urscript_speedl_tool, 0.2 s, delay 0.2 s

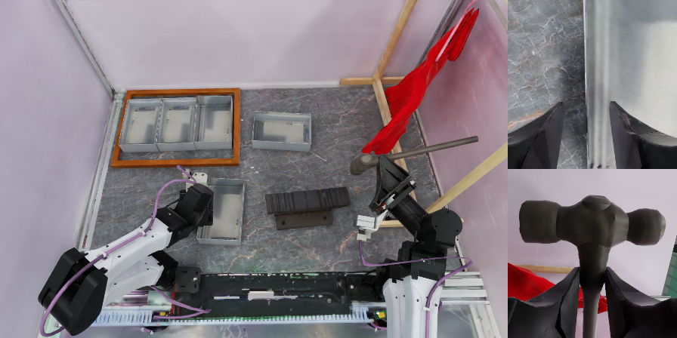R 283 676 381, -63 -11 77, -13 -96 -25, 26. L -178 964 373, 4 78 63, 100 0 -6, 44. Camera 998, -1 88 48, 100 2 0

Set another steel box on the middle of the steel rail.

speedl(in_tool([0.002, 0.002, 0.001, 0.00, 0.00, 0.02]), a=5) # right
rq_move(255) # right
speedl(in_tool([0.001, -0.003, 0.001, 0.01, 0.00, 0.00]), a=5) # left
rq_move(255) # left
